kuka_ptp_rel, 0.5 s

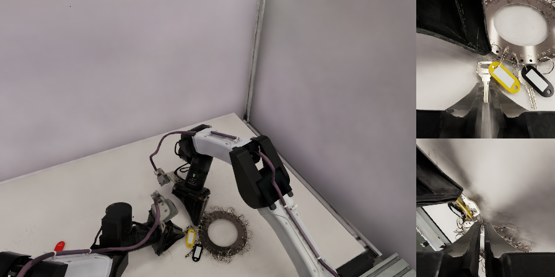R joints 11 145 121 -85 -35 -36, 363 -153 26, -36 52 -77, 52 -58 -63, 6. L joints -38 128 66 40 43 14, 346 -101 27, 9 -94 -33, -99 -10 2, 6. Camera -33 0 714, 67 -33 -66, -44 -90 0

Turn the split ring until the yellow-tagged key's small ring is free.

R: PTP_REL {A1 0.03, A2 -17.25, A3 -24.88, A4 26.27, A5 1.35, A6 7.04}
R: GRIP(0.0)
L: PTP_REL {A1 0.15, A2 -0.31, A3 -0.62, A4 0.09, A5 0.23, A6 0.08}
L: GRIP(0.0)
